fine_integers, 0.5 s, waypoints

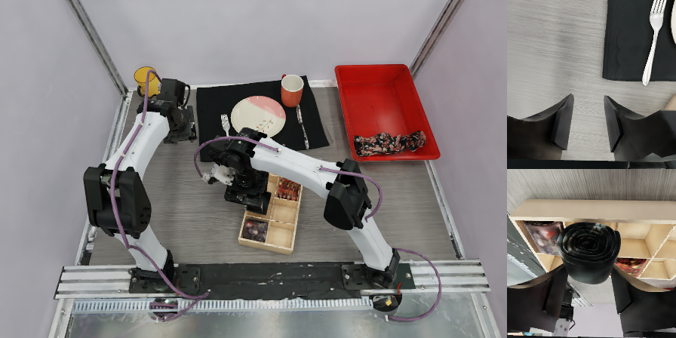R 206 31 113, -6 2 -100, 97 -23 -7, 57. L 406 265 145, 50 9 -86, 16 -99 0, 40. Camera -138 39 911, 48 1 -87, -2 -100 -2
20648,3061,11285,-24216,-19144,602,5666,40554,26470,14549,-29766,-2406,-8130,3958

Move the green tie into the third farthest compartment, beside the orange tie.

19050,-3416,16785,-24308,-19226,1048,2996,40597,26431,14519,-29678,-2348,-8155,3888
